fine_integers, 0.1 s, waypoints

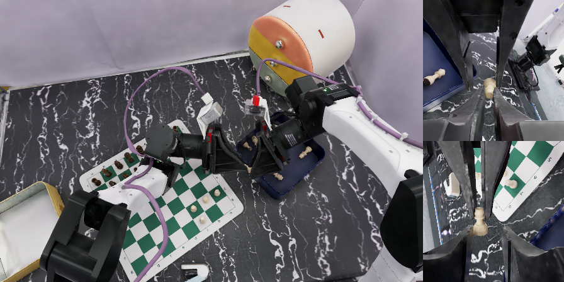R 325 -130 134, -13 87 -49, 72 -25 -64, 32. L 335 -104 148, -28 -96 7, -73 26 64, 10. Camera 144 2 754, 39 -7 -92, -18 -98 0
32453,-13032,13449,-18936,-9029,-3651,3188,33471,-10434,14772,12684,-8392,4745,979

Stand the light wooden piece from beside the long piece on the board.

32492,-13663,14010,-19068,-9000,-3653,3284,34148,-9541,14734,12771,-8301,4670,0
